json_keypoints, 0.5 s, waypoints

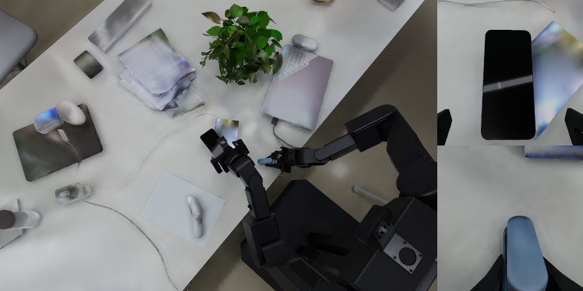R 368 -100 19, 58 48 -66, 64 -77 0, 28. L 528 11 123, 63 -13 -77, -20 -98 1, 99. Camera 369 223 1244, 16 -19 -97, -75 -66 0
{"right": {"points": [298.5, -157.9, 98.2, 353.1, -82.1, 19.3, 383.5, -118.7, 19.5]}, "left": {"points": [453.3, 26.7, 215.2, 516.6, -47.4, 123.3, 540.2, 69.3, 122.6]}}

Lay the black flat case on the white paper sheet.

{"right": {"points": [299.0, -157.2, 117.4, 357.8, -88.1, 37.3, 378.0, -112.4, 37.4]}, "left": {"points": [454.6, 25.4, 217.2, 518.0, -49.1, 125.4, 541.8, 68.5, 124.8]}}
